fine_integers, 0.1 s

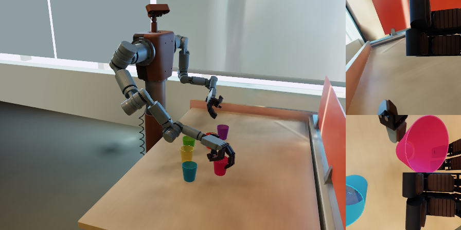R 577 -460 91, -11 -5 -99, -83 56 6, 65, tips -69 -65 113, -90 -144 119, -65 -153 116, -14 -82 62, 6 -92 53. L 362 368 87, 83 32 -46, 31 -95 -11, 146, tips -81 47 121, -118 210 87, -92 222 82, -12 83 61, 8 92 53. Base. Head -31 54. Camera 893 -1813 842, -37 87 -34, 92 39 0
57684,-46001,9111,14204,-26666,-100,6490,-6909,-6496,11284,-9013,-14449,11895,-6489,-15260,11606,-1413,-8169,6192,554,-9182,5297,36221,36773,8663,-24738,-3116,-14625,14617,-8118,4745,12068,-11788,21007,8705,-9224,22213,8239,-1214,8253,6106,835,9178,5286,0,0,0,-5444,9495

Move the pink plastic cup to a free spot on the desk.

56385,-54857,9027,11279,-27962,-248,3580,-6902,-6494,11283,-9038,-14496,11895,-6511,-15306,11606,-1413,-8162,6174,554,-9177,5281,36224,36779,8668,-24743,-3125,-14609,14580,-8061,4701,12071,-11805,21036,8673,-9239,22240,8207,-1214,8252,6103,835,9177,5284,-3,-3,2,-5428,9475
